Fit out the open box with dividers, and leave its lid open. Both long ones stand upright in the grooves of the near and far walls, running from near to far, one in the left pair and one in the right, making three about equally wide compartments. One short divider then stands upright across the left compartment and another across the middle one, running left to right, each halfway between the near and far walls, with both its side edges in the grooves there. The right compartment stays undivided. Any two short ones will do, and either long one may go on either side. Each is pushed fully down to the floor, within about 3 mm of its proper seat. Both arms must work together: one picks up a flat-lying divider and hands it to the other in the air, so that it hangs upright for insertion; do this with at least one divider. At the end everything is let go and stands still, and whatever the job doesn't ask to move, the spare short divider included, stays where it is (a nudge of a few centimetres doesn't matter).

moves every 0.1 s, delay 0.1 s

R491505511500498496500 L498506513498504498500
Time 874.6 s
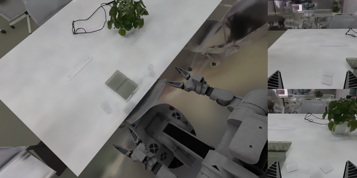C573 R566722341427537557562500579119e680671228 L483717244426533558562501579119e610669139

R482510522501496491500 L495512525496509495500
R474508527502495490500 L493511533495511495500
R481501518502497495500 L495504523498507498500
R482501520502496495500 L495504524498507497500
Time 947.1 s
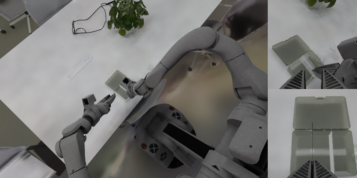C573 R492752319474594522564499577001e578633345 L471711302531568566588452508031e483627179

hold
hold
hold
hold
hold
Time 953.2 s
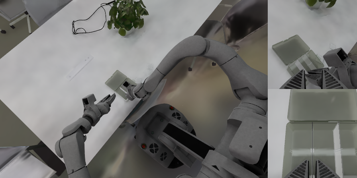C573 R491766319474594523564499577012e575642343 L472710302531569566587452508031e482627179

R502469501
R510480512500497497540
R519489522499495495540
R517494521499496496531e518492512
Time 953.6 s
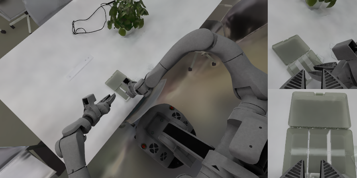C573 R494757322476595522561497579039e579635346 L472710302531569566587452508031e482627179

R516496523499495497513e518495512
R520499525498493496507
R521500528499494495500
R519499528499494495500 L510506509501498496500
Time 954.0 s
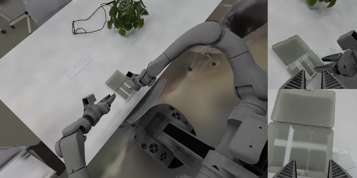C573 R502757332480596518554495584060e586632350 L472710302531569566587452508031e482627179

R520500527498493496500 L520513518502496491500
R521500529498494496500 L524519523502495489500
R513499518499497497500 L514515514501497493500
R512499518499496497500 L514516513501497493500
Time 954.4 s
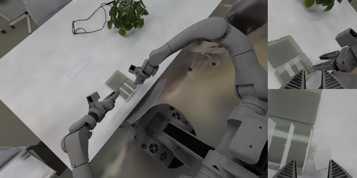C573 R510757343484598515546494589061e592630353 L479714309535563569581443511031e481630181

R517500522499494497500 L519517519502495490500
R522500528499494496500e515505507 L523522521501495489500
R513499517499496497500e510506505 L514516513500497493500
R514501515498496497500 L515515514500497493500e499518508
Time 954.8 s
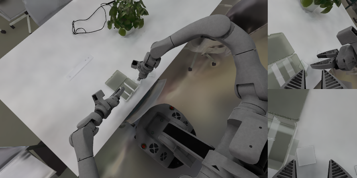C573 R516757352488598513538493592061e596630355 L486719316539557572573433514031e480636185

R517502520497494497500 L519517519501496490500e499523510
R521502527498494496500 L525524520501496488500
R514501517499497497500 L515516513500497492500
R514500516498496497500 L515515514500497492500
